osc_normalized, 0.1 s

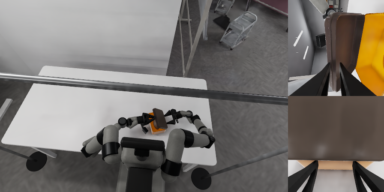R 365 -156 56, -28 88 -37, 95 30 -1, 62. L 336 -62 136, 29 -95 -10, -2 10 -99, 17. Camera -191 -10 1275, 53 3 -85, 9 -100 2

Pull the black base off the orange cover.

[-0.001, -0.014, -0.010, -0.008, 0.006, -0.014, -0.39, 0.016, -0.048, 0.025, -0.051, -0.005, -0.004, 0.66]
